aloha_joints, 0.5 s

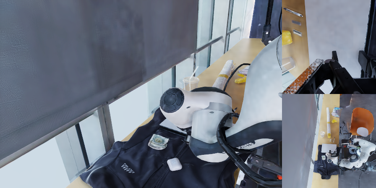R joints 68 77 -51 -109 24 144 12, 553 -4 61, 3 -70 -71, -3 71 -70, 41. Camera 338 604 514, 58 -71 -41, -79 -60 -7
[1.192, 1.347, -0.886, -1.910, 0.417, 2.509, 0.213, 0.47]

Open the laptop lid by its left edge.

[1.205, 1.357, -0.885, -1.884, 0.415, 2.483, 0.235, 0.46]
